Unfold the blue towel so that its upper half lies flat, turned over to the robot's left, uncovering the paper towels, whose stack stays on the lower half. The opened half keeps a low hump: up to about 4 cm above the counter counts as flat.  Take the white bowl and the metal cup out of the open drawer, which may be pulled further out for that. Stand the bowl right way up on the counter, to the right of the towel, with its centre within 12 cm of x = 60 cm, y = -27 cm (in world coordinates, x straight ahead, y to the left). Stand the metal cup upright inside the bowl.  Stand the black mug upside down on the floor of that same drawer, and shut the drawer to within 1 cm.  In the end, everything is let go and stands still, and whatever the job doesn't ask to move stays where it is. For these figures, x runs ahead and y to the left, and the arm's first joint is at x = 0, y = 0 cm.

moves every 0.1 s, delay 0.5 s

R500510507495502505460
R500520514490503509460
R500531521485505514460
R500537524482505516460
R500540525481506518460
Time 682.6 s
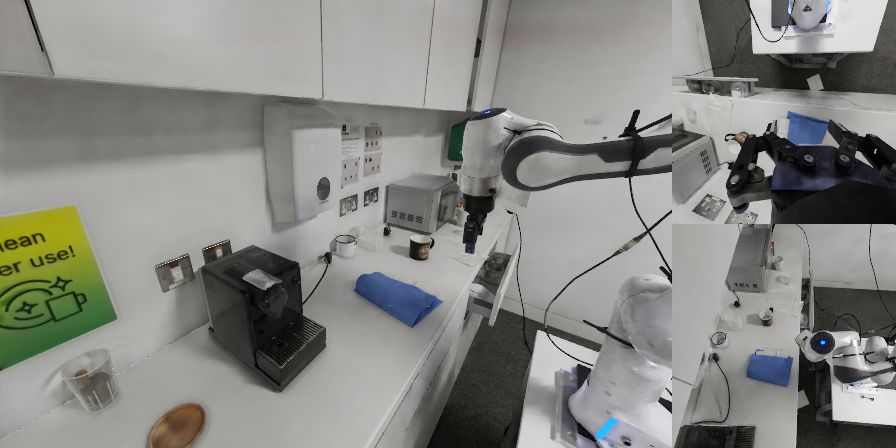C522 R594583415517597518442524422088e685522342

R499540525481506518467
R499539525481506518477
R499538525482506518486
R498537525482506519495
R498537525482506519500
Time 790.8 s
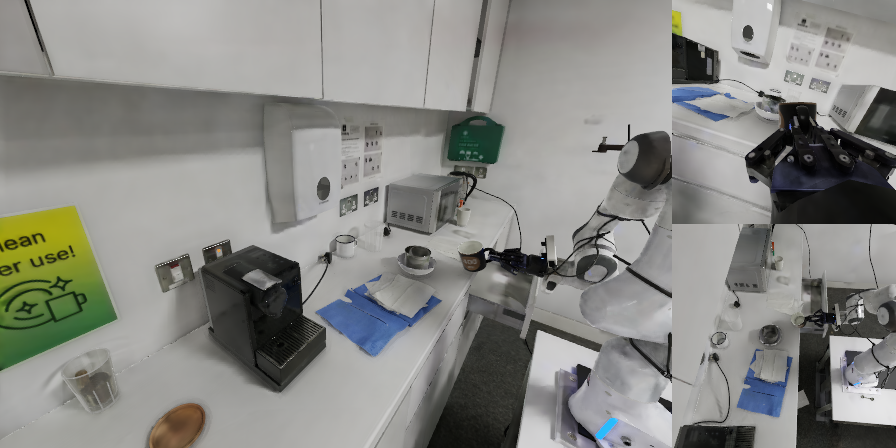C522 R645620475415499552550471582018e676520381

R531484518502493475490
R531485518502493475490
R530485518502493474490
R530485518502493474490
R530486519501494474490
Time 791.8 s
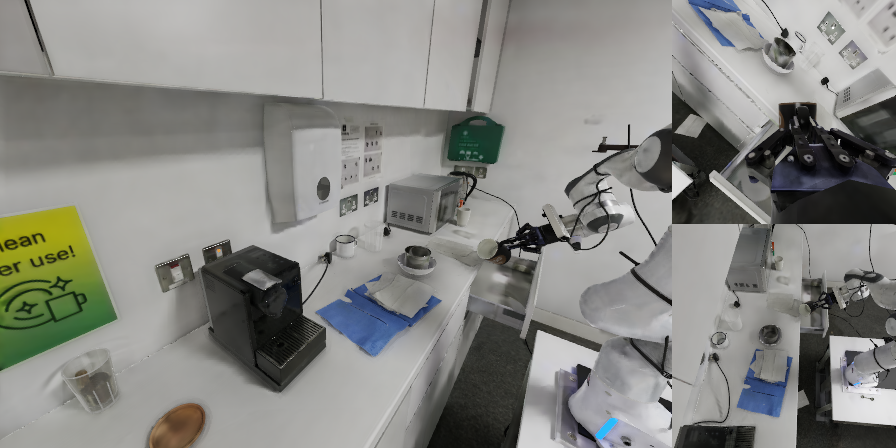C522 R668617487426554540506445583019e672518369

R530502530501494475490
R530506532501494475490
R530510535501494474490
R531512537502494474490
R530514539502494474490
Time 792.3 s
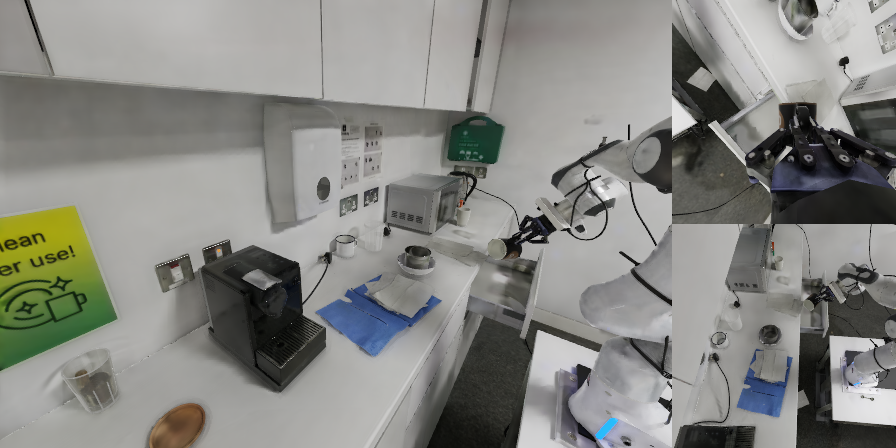C522 R679616494446575538480445581019e671518370

R530515540502494474490
R530517541502494475490
R529519542502494476490
R529520542502495476490
R530520543502495476490
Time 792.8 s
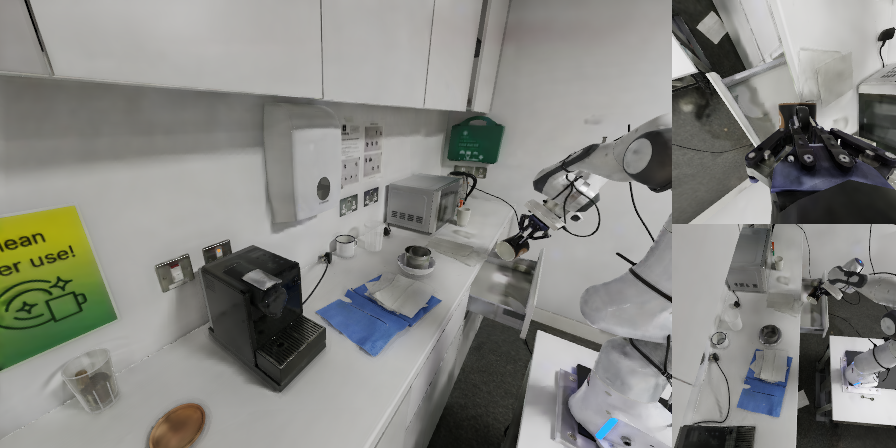C522 R689620502469588537458452578019e671518375

R530520543502495476490
R531520543502495476490
R530523542503495477490
R529526541503495478490
R525532536502496481490
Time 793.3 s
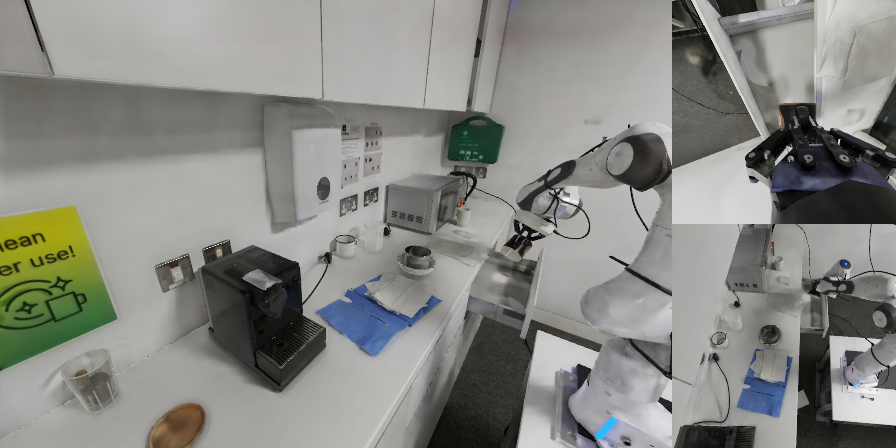C522 R699628514496592538439468572019e674521386

R522536532502496483490
R517540526501497487490
R514539521501498490490
R511528517501499493490
R511523515501499494490
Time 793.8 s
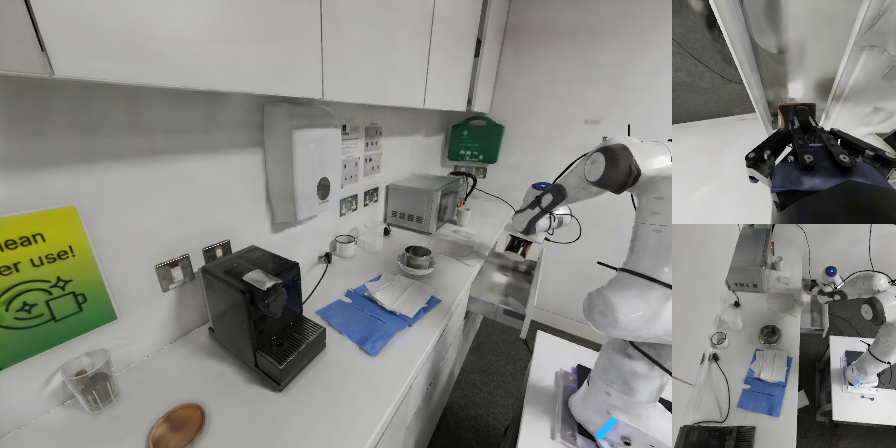C522 R709638527523588541426488567019e675528402

R510518513501499494490
R510516512501499495490
R509515510501499495490
R509511510501499496490
R509509509501500496490
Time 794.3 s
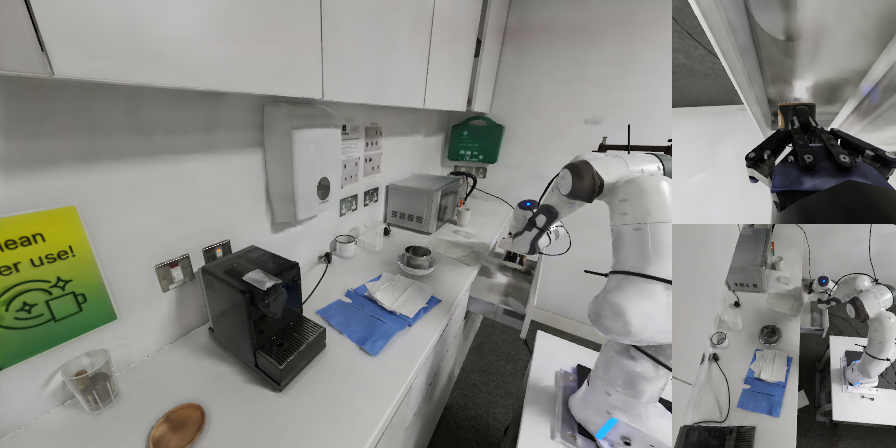C522 R712654532532585543424496564019e672536414

R509507508501500496490
R508506508501500496490
R508506508500499496490
R508507508500499496490
R508506507500499497490
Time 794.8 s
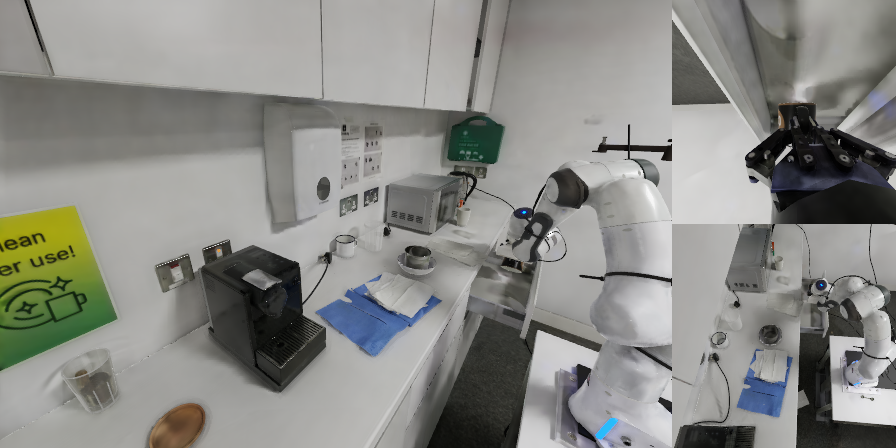C522 R713661534534584543423498564019e670541420

R508503507501499497490
R508500506
R508498506
R508497505
R507497505
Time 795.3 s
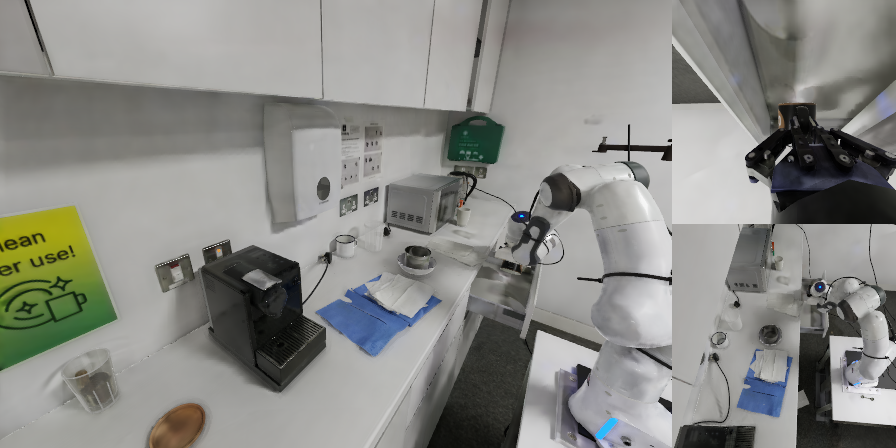C522 R713664534535583543423499564019e668544422

R506498504
R504499503
R502501502
hold
hold
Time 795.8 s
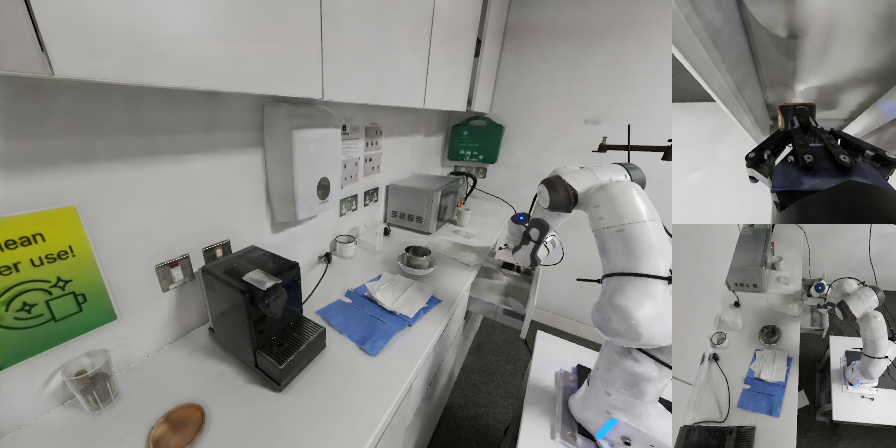C522 R714665535535582544423499563019e667545423

hold
hold
hold
hold
hold
